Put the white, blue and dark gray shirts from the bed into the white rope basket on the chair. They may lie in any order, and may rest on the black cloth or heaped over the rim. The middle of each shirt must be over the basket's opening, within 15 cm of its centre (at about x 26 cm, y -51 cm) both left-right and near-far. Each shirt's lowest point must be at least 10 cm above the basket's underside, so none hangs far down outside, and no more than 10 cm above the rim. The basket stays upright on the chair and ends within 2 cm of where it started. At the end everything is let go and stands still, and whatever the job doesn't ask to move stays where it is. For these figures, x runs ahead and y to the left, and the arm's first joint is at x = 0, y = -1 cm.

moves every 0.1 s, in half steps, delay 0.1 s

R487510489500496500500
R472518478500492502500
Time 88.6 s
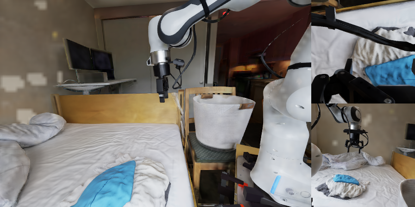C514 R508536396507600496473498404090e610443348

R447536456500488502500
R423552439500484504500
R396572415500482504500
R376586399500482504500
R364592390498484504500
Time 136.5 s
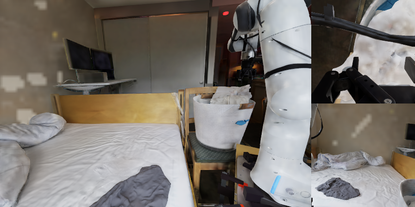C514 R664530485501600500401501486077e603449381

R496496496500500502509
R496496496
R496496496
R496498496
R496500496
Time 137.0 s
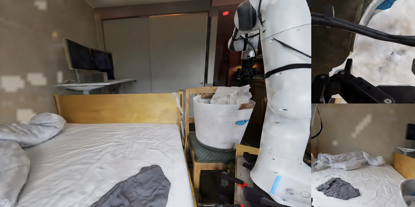C514 R664530485500600501401500486089e604449380

R498502494
R500502494
R502500494
R504480494
R506458496
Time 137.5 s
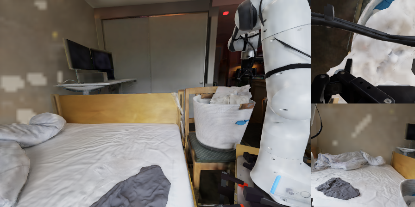C514 R663530484499600501401499486089e604448380

R502420496
R498384498
R482362497502496500500
R466352494502492500500
R437362490502488500500
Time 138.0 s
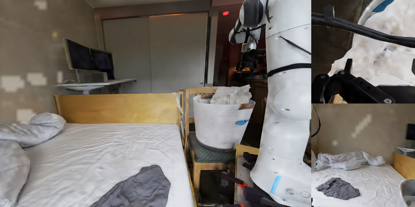C514 R662516483500600500401500485089e608447376

R417372488504486500500
R393394486504484500500
R377408485506482504500
R368418481506480504500
R366424480506480504500
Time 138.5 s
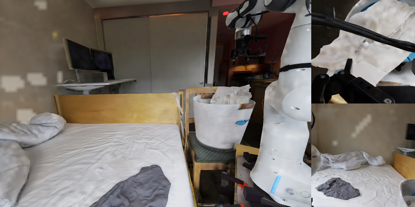C514 R646496481502600500403501476089e620445365

R378434481504482502500
R391444484504484500500
R429464489502490498500
R462480495500494496500
R486490497
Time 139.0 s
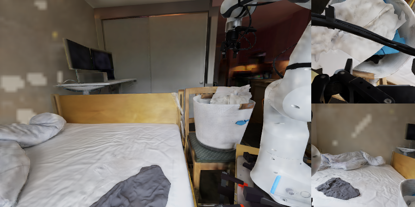C514 R626486478499600503406500467089e626446359

R494496500
R494496500
R494496502
R494496502
R496496502
R498496502
